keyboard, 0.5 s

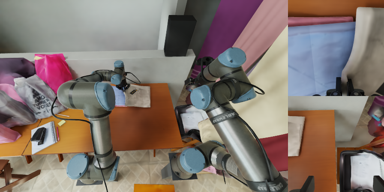R 309 510 487, -2 90 43, 100 1 3, 88. L -191 842 730, 1 100 0, 100 -1 7, 10. Camera 919, 0 78 62, 100 0 0

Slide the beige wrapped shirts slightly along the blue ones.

L> a9 r1 q1 x9
